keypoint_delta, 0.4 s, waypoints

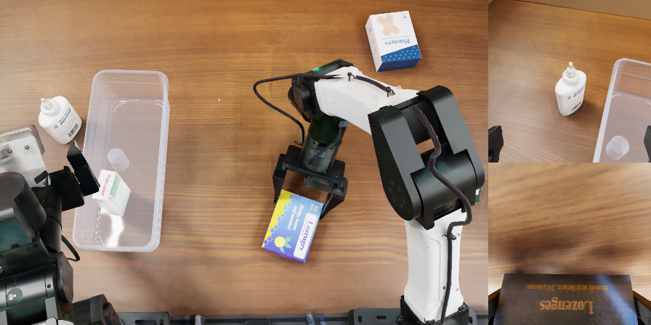R 111 884 214, -21 78 -59, 94 0 -33, 78. L -284 701 236, -25 49 83, 96 0 29, 95. Camera 904, 1 95 31, 100 -1 0

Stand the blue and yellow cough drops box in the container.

R478430507498504516494528539 L500500500504500501495500499
